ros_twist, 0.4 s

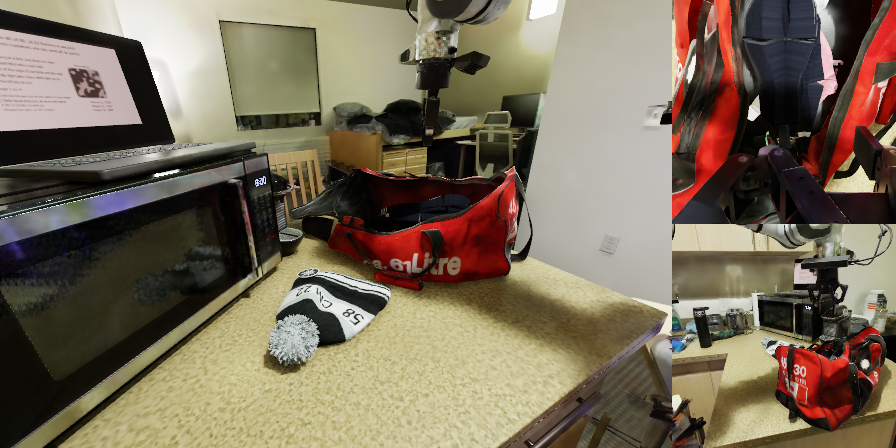R 612 -165 299, 2 -1 -100, -37 93 -2, 50. Camera 393 545 371, 54 -76 -37, -82 -57 -5

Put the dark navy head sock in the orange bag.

twist: {linear: {x: 0.001, y: 0.002, z: -0.004}, angular: {x: 0.00, y: 0.02, z: 0.01}}
gripper: {position: 0.050}
